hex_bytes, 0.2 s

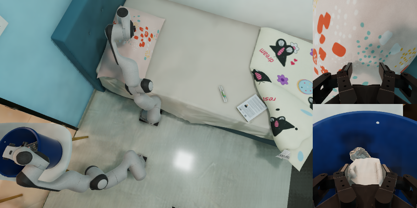R -881 1262 49, -62 77 13, 23 3 97, 60. L -226 1261 949, -6 96 27, -98 0 -21, 51. Camera 1742, 0 96 28, 100 0 0

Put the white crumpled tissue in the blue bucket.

7DA80283D8027F97F6C40800800800800800800667
